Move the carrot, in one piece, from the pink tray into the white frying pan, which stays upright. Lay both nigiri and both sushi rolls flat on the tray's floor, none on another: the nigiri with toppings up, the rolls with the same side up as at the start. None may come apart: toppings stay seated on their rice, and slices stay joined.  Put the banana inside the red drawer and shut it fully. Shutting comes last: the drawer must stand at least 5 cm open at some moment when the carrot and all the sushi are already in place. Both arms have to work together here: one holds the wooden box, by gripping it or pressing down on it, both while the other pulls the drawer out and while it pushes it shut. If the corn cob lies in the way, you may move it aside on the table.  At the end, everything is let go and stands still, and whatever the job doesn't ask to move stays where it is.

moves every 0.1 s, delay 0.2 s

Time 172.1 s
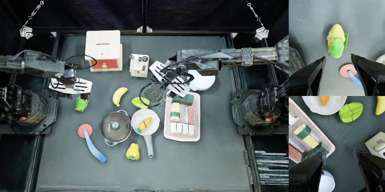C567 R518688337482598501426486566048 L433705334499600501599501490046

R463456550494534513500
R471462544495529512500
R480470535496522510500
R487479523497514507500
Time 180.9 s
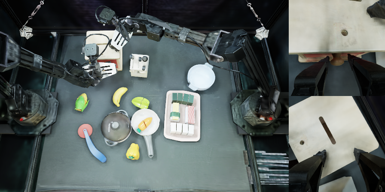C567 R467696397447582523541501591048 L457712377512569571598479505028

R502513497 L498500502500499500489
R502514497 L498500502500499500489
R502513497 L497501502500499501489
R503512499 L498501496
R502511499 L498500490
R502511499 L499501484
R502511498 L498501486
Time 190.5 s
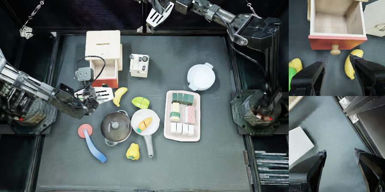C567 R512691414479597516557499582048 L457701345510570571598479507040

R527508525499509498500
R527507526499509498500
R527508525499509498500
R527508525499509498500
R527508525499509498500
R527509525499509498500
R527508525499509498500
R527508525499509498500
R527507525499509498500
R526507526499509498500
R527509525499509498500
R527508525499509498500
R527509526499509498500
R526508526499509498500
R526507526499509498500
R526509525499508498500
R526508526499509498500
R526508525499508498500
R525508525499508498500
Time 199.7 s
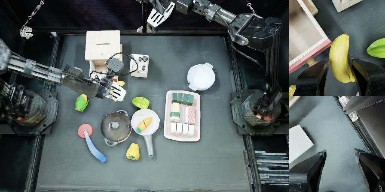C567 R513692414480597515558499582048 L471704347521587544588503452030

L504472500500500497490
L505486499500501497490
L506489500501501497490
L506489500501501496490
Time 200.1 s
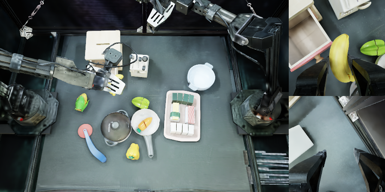C567 R513692414480597515558499582048 L470692347521587544588503453030

L506489500501501496490
L505491500500501497490
L504495499
L501498499
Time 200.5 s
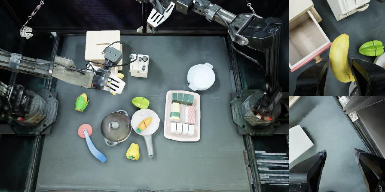C567 R513692414480597515558499582048 L471690347523587544588501453030

hold
hold
hold
hold
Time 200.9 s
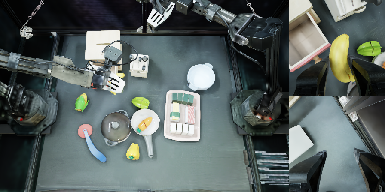C567 R513692414480597515558499582048 L472689347524586544588500452030

L498500504499497501490
L490501515495490504490
L480503528488481507490
L472502539482472509490
L467502540476468510490
L469499535473470508490
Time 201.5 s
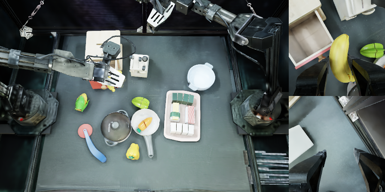C567 R513692414480597515558499582048 L468689351515591539593500463030

L474497528472473505490
L481494520476479501490
L488496511483486500490
L495500505491493500490
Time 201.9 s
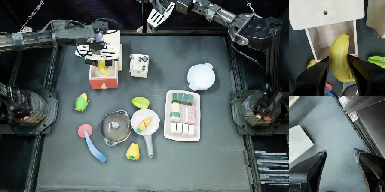C567 R513692414480597515558499582048 L458687363500599512600501496030

L499503501496497501490
L499504500498498501490
L499505501
L499505501
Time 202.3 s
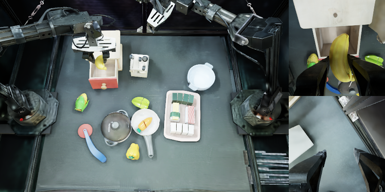C567 R513692414480597515558499582048 L456685365501600502600499504030

L499505501
L499504501
L499503501
L499502502
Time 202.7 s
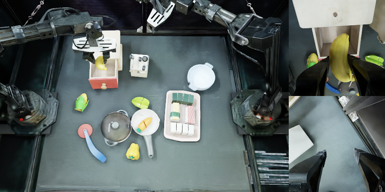C567 R513692414480597515558499582048 L456686365500600502600500504030

hold
hold
hold
hold
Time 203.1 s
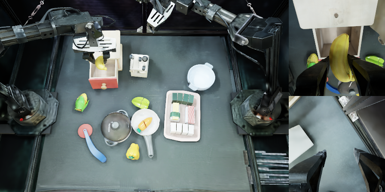C567 R513692414480597515558499582048 L456686365500600501600500505030

L501503494
L503507490500499500490
L502521495
L501533501
L499532504
L497534507
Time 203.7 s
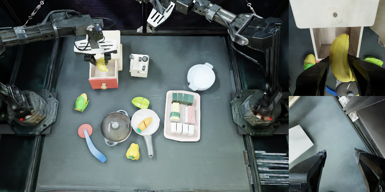C567 R513692414480597515558499582048 L457690365501600502600499507030

L496538510
L496532509
L496532508
L497533508
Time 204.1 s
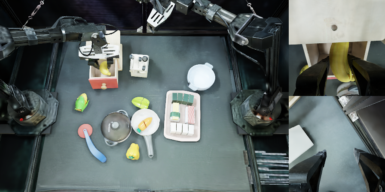C567 R513692414480597515558499582048 L457701368500600501600499507030

L496524505
L496513500
L495505500
L495504499
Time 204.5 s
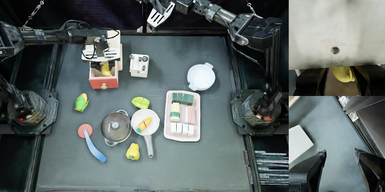C567 R513692414480597515558499582048 L457710370501600501600499507030

L495504500499501502514
L496503499499501501509
L497501500500500501505
hold
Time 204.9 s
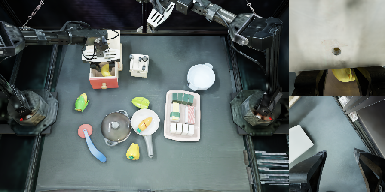C567 R513692414480597515558499582048 L457711370500600501600500506033

hold
hold
L500478500
L500457501
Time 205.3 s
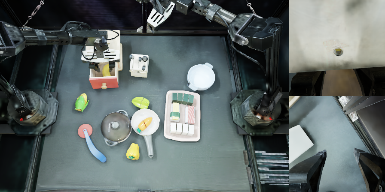C567 R513692414480597515558499582048 L456711370499600501600501505039

L503441501501500498506
L506437500501501497507
L507456499501501497505
L507475500501501497500
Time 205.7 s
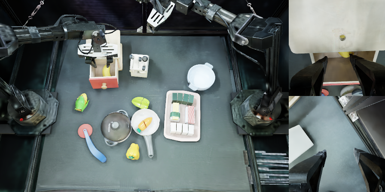C567 R513692414480597515558499582048 L454700370497600500600503506042

L507487500501501497500
L507490499501501497500
L507491500501501497500
L507491499501501497500
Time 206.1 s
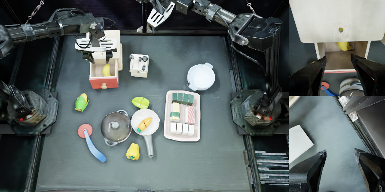C567 R513692414480597515558499582048 L454694370496600500600504507045

L506493500501501497500
L503496498
R501501502 L502497498
L502499498
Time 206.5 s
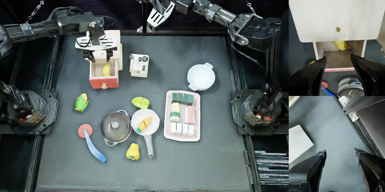C567 R513692414480597515558499582048 L456692371499600500600501507045

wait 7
L499500500
L499502495502499502500
L497502491505499505500
L495504484507498507500
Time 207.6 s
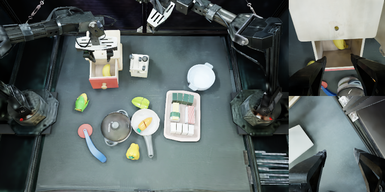C567 R513692414480597515558499582048 L456691370499600501600501506045

L491506479510498509500
L489506478512498509500
L488505477516498509500
L487504479518498507500
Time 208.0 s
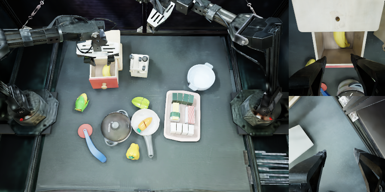C567 R513692414480597515558499582048 L456691366494599509599505509045

L489502480521499505500
L490500483523500502500
L492497484524501499500
L495496485523502496500
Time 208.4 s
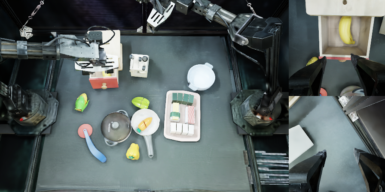C567 R513692414480597515558499582048 L454692357487594532599509514045

L497494487522502493500
L500492488521503491500
L501492490519504491500
L502492490516504490500
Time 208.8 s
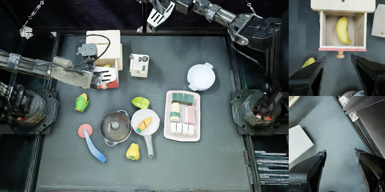C567 R513692414480597515558499582048 L455689350495583555599497514045

L501494492513504491500
L500496494510503493500
L498499498507502497500
L497501502505501500500
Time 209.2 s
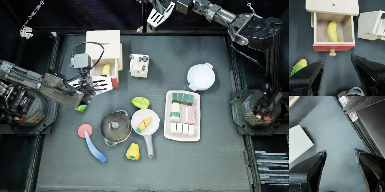C567 R513692414480597515558499582048 L457685345509573568598481508045

L496502504503500501500
L495504504502499502500
L496503504502499502500
L495504504502499502500
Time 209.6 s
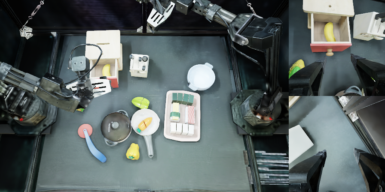C567 R513692414480597515558499582048 L458684344513570570597477505045

L496503503
L497503502
L499502501
hold
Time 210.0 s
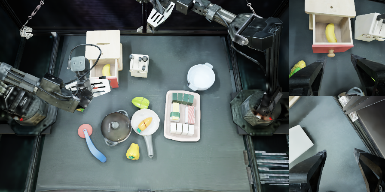C567 R513692414480597515558499582048 L457685345512570571597478506045

hold
hold
hold
hold
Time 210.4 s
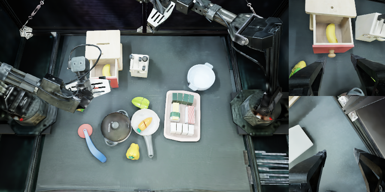C567 R514692414480597515558499582048 L456685345511569571598479506045

hold
R485499498502498502500
R449499491506493508500
R403496477510488516500
R398495478511487517500
R500500500500500500500
R500500500500500500500
R488497508503499503500
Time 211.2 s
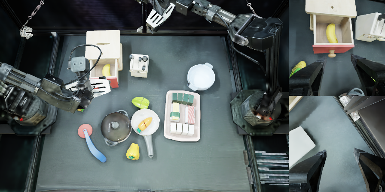C567 R515693412481597514561501580048 L456685345511569571598479506045

R486497504503497503500
R480494505505494505500
R472496491504491503500
R476504480501491500500
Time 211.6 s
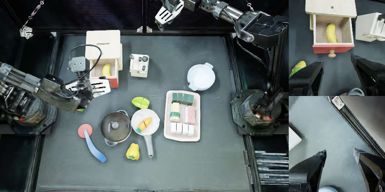C567 R523693418483597515567501574048 L456685345511569571598479506045

R476505477500491499500
R477504478499491500500
R477505477499492499500
R477505477499491499500
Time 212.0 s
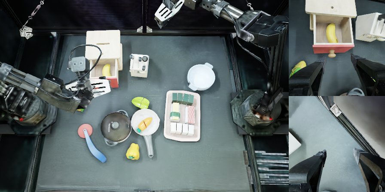C567 R522692420481597517567500574048 L456685345511569571598479506045

R480505480499492499500
R485504485499494500500
R486503487500495500500
R486503488500495500500
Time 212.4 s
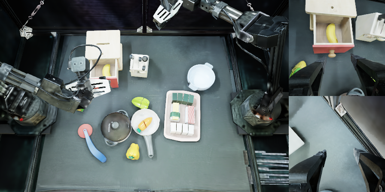C567 R521692418481597516564500576048 L456685345511569571598479506045

R489504483500495500500
R493503478500495500500
R496502474499496500500
R502496479
R505495488
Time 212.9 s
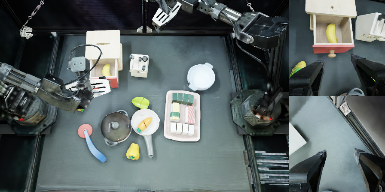C567 R519693414481597515562500578048 L456685345511569571598479506045

R504495488
R504495487
R502494486
R501495486
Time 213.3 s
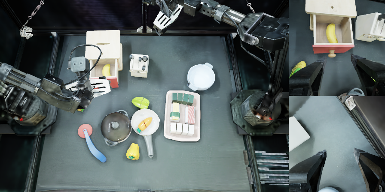C567 R520693411481597515561500579048 L456685345511569571598479506045

R501495487
R501496487
R502496488
R502496490
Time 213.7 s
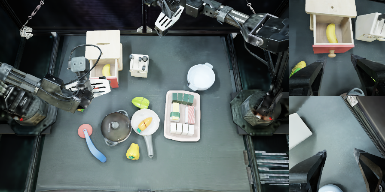C567 R521692408480597515562500579048 L456685345511569571598479506045

R501497489
R500497489
R500497489
R501498490
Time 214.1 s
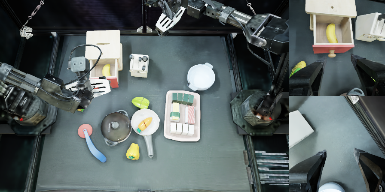C567 R522691406480597515562500579048 L456685345511569571598479506045

R501498490
R502497491
R501497489
R501497489
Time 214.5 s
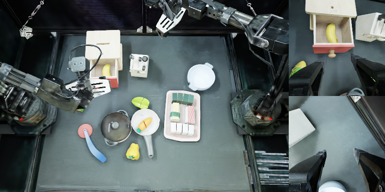C567 R523690405480597515562500579048 L456685345511569571598479506045

R501498489
R501498490
R500498492
R500499494
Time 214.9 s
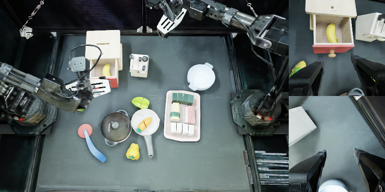C567 R523689403480597515561500579048 L456685345511569571598479506045

R499499494
R500500494
R500499494
R500500495
hold
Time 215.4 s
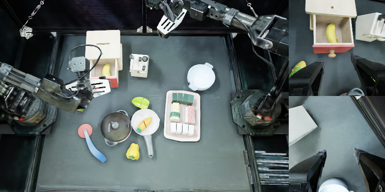C567 R523689402480597515561500579048 L456685345511569571598479506045

hold
hold
hold
hold
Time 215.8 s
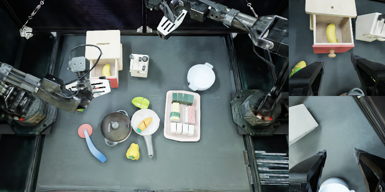C567 R523689401480597515561500579048 L456685345511569571598479506045

R492499501501499501500
R475498504503497503500
R450498508505494507500
R426499509507491510500
R410502504508489512500
R403503498508488513500
R405503491508487514500
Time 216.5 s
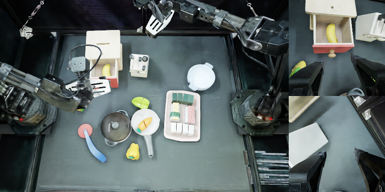C567 R506688403471594519556500583048 L456685345511569571598479506045

R415503487507488513500
R432503486506491511500
R455501491504494508500
R477499498502497504500
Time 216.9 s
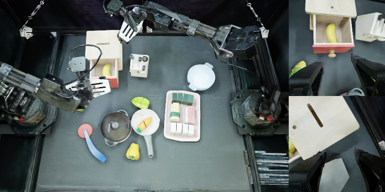C567 R475689398454586522543501590048 L456685345511569571598479506045

R491499503
R497501504
R499500505
R499501505
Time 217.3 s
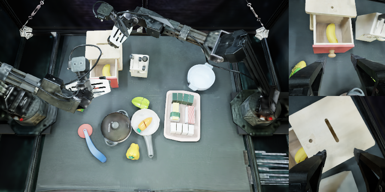C567 R467689395449584521540501592048 L456685345511569571598479506045

R499499505
R500500505
R500501503
R501500504
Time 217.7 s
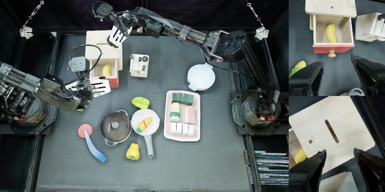C567 R467689395449583521540501592048 L456685345511569571598479506045

R501499503
R501501503
hold
hold
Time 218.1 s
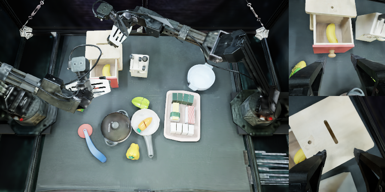C567 R467689396449583521540501592048 L456685345511569571598479506045

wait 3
R502502501
R502504502
R502509502
R503515501
R502518499
